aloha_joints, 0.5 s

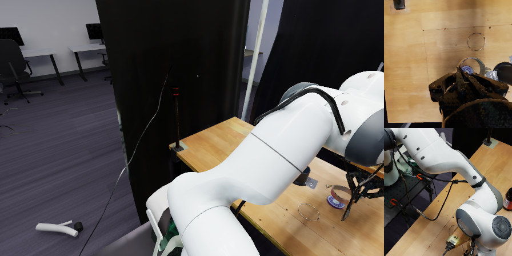R joints -7 43 0 -81 -5 110 -8, 648 -108 93, -26 -4 -96, -3 100 -4, 4. Camera -148 -168 722, 47 71 -53, 83 -55 0
[-0.131, 0.747, -0.008, -1.422, -0.081, 1.923, -0.131, 0.05]

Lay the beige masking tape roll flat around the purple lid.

[-0.134, 0.926, 0.010, -1.204, -0.046, 1.887, -0.119, 0.00]
